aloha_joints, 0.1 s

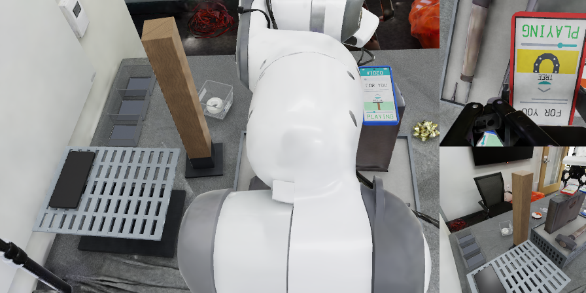R joints 26 9 -30 -100 4 108 68, 603 -22 382, -1 1 -100, 96 27 -1, 72. Camera -10 4 1066, 55 21 -81, 13 -98 -16
[0.453, 0.154, -0.524, -1.749, 0.076, 1.881, 1.181, 0.81]

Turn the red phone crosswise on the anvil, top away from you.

[0.431, 0.158, -0.511, -1.748, 0.062, 1.888, 0.817, 0.63]
